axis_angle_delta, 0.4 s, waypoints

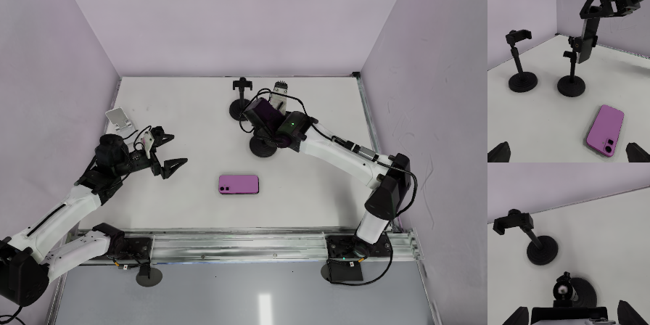R 363 -109 266, 81 -6 -59, -17 -98 -14, 71. L 259 186 235, 48 -83 -28, -86 -50 2, 95. Camera -150 -24 948, 45 1 -89, -1 -100 -1

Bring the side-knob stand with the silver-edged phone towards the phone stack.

right position: -0.4 0.5 -1.7; rotation: -0.22 0.96 0.18 2.8; gripper: 9.5
left position: 0.0 0.0 0.0; gripper: 9.5
